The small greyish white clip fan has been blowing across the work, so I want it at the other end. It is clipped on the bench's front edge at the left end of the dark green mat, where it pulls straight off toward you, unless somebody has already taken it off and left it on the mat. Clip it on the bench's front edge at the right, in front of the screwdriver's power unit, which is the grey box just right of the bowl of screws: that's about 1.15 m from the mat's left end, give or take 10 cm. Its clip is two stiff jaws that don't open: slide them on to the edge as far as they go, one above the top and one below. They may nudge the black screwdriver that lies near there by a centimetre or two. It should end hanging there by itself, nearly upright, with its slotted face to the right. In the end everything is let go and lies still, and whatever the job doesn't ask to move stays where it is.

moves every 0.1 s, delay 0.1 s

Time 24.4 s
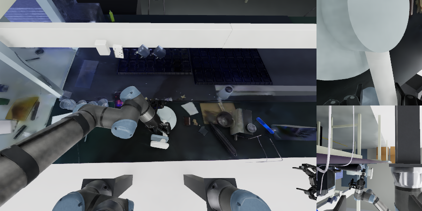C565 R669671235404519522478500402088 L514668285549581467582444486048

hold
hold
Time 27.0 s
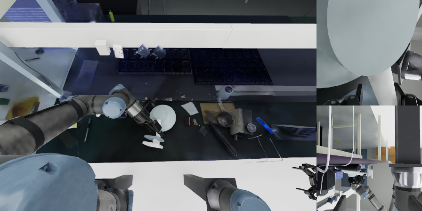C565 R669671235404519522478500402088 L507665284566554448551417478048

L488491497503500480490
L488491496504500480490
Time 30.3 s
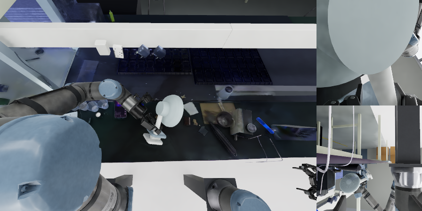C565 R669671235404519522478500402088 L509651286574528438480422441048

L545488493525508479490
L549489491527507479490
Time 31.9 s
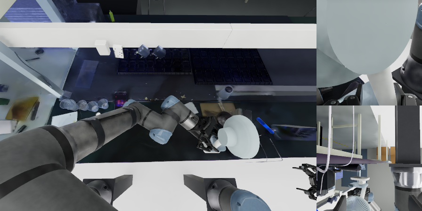C565 R669671235404519522478500402088 L579647266576540449443503418048

L592497448498503502490
L590500444497503502490
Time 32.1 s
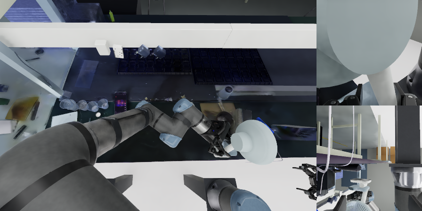C565 R669671235404519522478500402088 L591646261575541448442502418048

L586504440498502501490
L584507436
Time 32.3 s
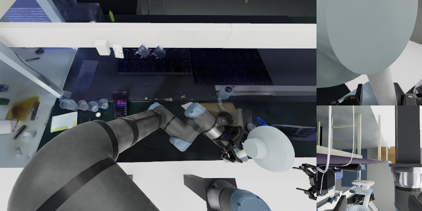C565 R669671235404519522478500402088 L604646253574541446441500419048

L579513434500501499490
L575519432501500497490
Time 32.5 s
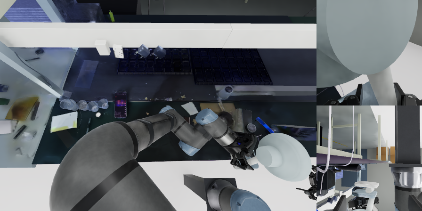C565 R669671235404519522478500402088 L612647248573541446440499420048

L564532442504499495490
L553544452506499493490
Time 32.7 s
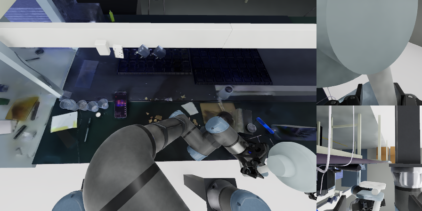C565 R669671235404519522478500402088 L621649240573541446440500420048

L537552468506499494490
L525556482506499495490
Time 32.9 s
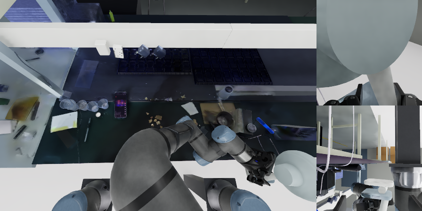C565 R669671235404519522478500402088 L628654234575540447441503420048

L514553492504499496490
L508549498503499497490
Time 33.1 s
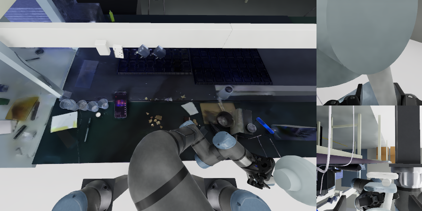C565 R669671235404519522478500402088 L631661231576540448441507419048

L504541501
L502534502
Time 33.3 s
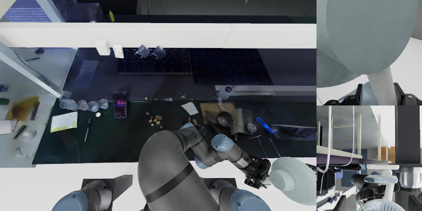C565 R669671235404519522478500402088 L632667230576539449442508419048

L501523502
L500514502
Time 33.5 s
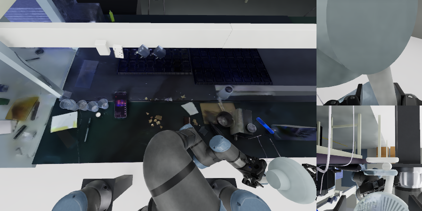C565 R669671235404519522478500402088 L632673231577539449442509419048

L500507502
L501503502
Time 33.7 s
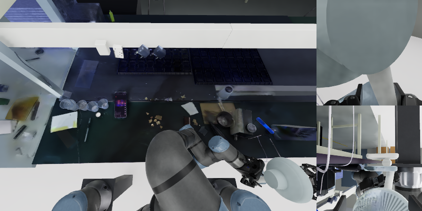C565 R669671235404519522478500402088 L632674231577539449442509419048

hold
hold
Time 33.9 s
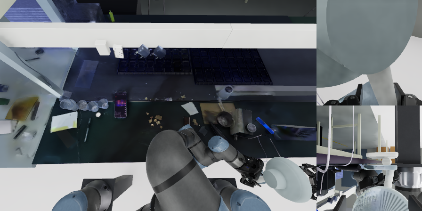C565 R669671235404519522478500402088 L632675231577539449442509419048

hold
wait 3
L500501501
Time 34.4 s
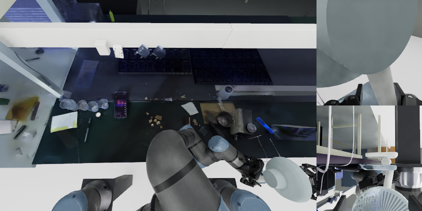C565 R669671235404519522478500402088 L633674231577539449442510419048

L500502502500501500490
L500503503
L500503503
L500503505
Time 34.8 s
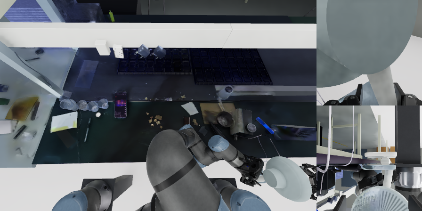C565 R669671235404519522478500402088 L633675232577539449442510419048

L500502507
L500501509
